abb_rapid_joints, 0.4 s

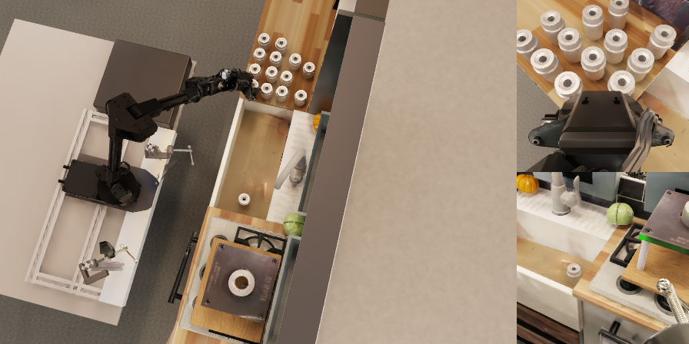R joints 56 25 15 -28 14 39, 261 360 53, 46 43 -78, 68 -74 -1, 34. Camera 399 -114 1241, -5 20 -98, 97 24 0
MoveAbsJ [55.9,24.8,14.6,-28.3,14.2,39.3], vmax, fine, tool0;
g_MoveTo 33.9;

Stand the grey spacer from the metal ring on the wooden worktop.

MoveAbsJ [57.1,25.2,14.8,-30.0,13.0,40.6], vmax, fine, tool0;
g_MoveTo 0.0;
